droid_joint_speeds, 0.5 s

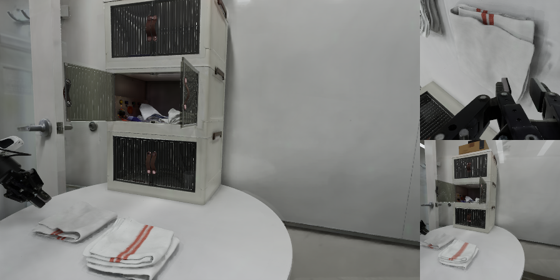R joints 32 50 3 -101 -58 123 78, 555 210 76, 27 -64 -71, 9 76 -65, 29. Camera 39 -379 351, 98 15 -11, 16 -99 4

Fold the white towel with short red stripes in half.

[-0.03, 0.14, -0.04, 0.12, -0.03, 0.06, -0.01, 0.66]
